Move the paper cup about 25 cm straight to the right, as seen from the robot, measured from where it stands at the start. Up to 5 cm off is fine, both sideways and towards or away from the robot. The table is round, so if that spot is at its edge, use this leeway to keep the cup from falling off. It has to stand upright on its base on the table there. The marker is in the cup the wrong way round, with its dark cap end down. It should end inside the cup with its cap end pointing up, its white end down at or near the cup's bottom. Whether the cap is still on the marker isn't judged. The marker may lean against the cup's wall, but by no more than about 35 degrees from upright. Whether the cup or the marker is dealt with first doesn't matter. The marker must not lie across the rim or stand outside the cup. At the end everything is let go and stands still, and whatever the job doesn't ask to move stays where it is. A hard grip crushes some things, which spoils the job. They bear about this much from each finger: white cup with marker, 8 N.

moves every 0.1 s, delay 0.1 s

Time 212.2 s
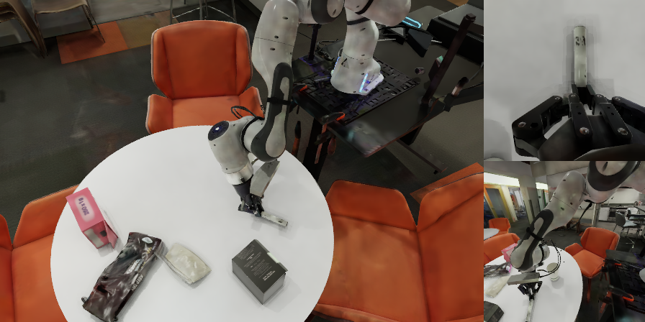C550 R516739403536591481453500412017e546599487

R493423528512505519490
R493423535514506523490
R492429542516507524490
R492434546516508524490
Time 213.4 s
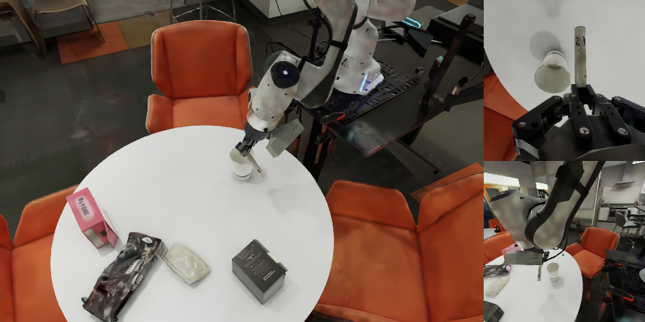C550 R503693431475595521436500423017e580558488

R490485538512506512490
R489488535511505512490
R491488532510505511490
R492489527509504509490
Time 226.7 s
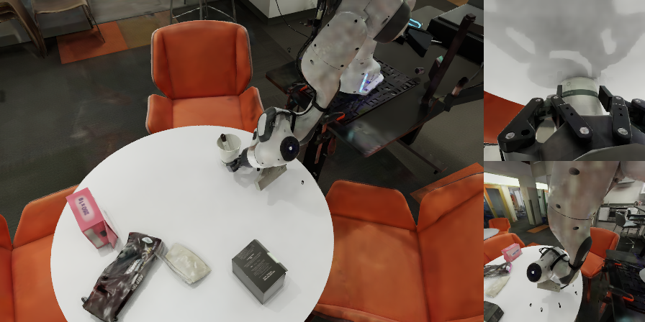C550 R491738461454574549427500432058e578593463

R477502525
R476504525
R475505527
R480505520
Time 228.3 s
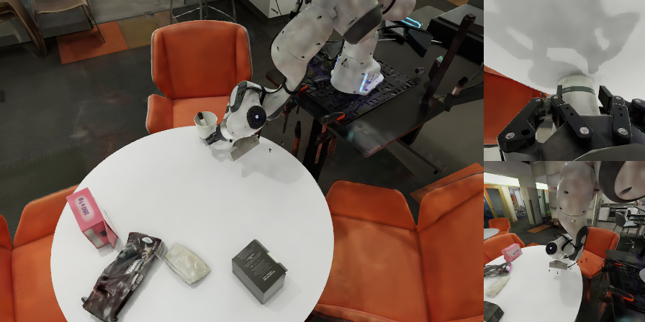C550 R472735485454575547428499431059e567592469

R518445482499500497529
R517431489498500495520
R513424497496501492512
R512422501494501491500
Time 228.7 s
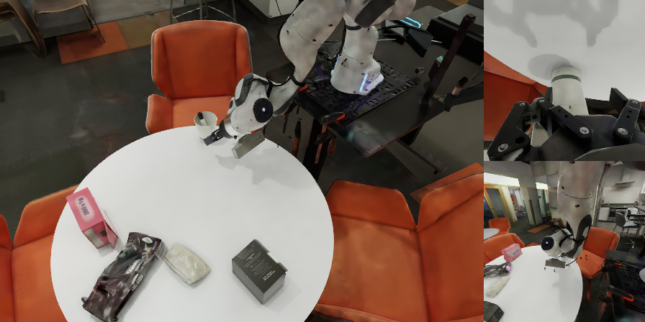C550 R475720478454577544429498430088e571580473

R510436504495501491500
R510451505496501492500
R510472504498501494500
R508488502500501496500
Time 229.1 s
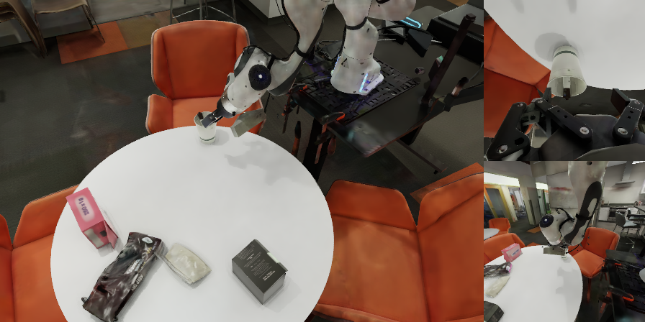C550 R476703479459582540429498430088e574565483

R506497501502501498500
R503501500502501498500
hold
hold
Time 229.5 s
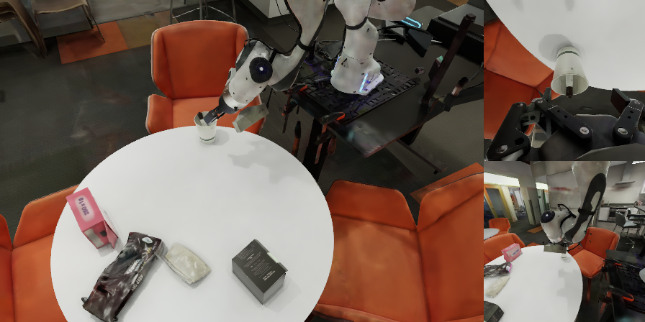C550 R478702479461583539429499430088e574562486

R497498500
R495497499
R495497499
R497498499
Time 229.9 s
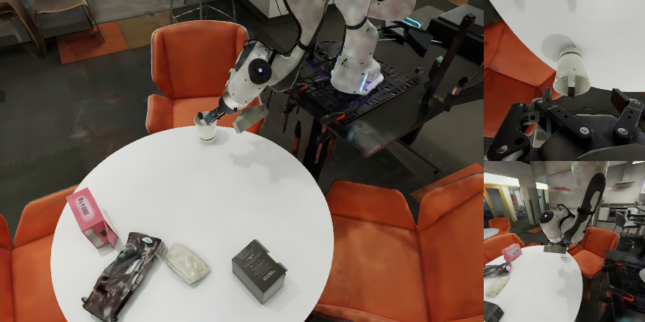C550 R478702479462583540428500431088e574562487

hold
hold
hold
hold
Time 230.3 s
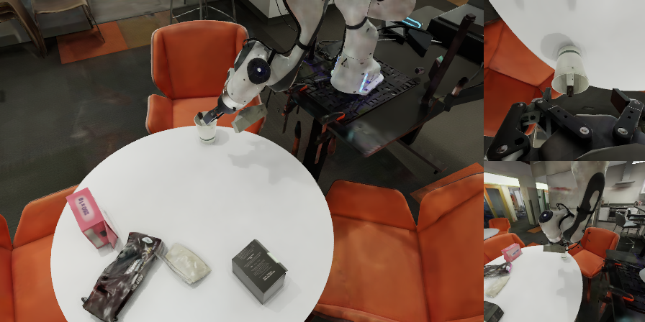C550 R478701479462583540428500431088e573562487

hold
hold
hold
hold
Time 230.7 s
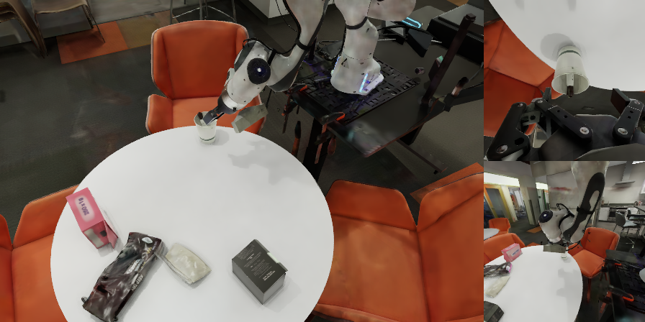C550 R478701479462583540428500431088e574562487

hold
hold
hold
hold
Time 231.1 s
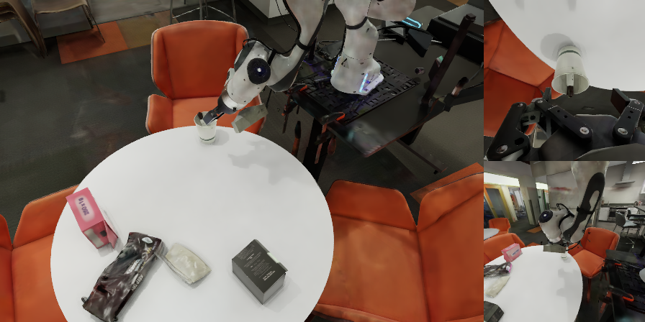C550 R478701479462583540428500431088e574562487

hold
hold
hold
hold
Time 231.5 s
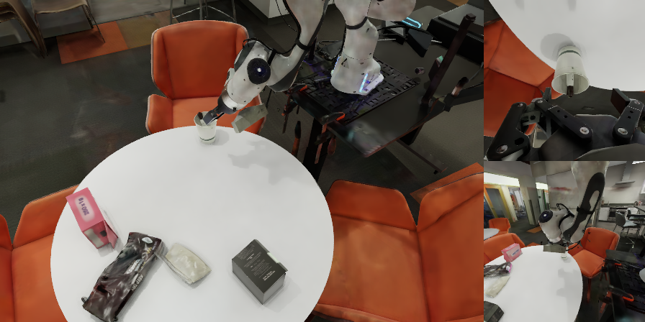C550 R478701479462583540428500431088e574562487

done
